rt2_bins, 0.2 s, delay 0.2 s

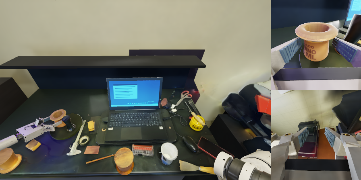R 213 -357 90, -20 -45 -87, 97 -24 -9, 44. L 654 485 69, 82 -47 -31, -50 -87 0, 75. Base. Camera 168 -1 676, 79 -2 -61, -2 -100 0

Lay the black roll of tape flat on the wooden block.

0 128 128 128 128 128 128 106 121 132 132 128 128 128 0 128 128 128
